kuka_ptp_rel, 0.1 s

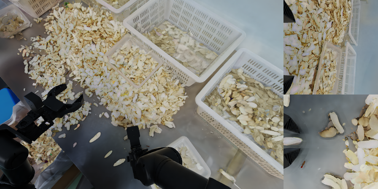R joints 50 -149 -32 -129 -142 21 -30, 333 -130 18, 14 10 -98, 58 -82 0, 28. L joints 3 7 10 -157 16 77 -3, 471 227 186, 95 -14 -29, -14 -99 2, 94. Camera 312 -155 815, 36 15 -92, 38 -93 0

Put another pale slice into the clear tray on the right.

R: PTP_REL {A1 -0.06, A2 0.07, A3 0.02, A4 -0.14, A5 0.01, A6 -0.28, A7 -0.24}
R: GRIP(23.7)
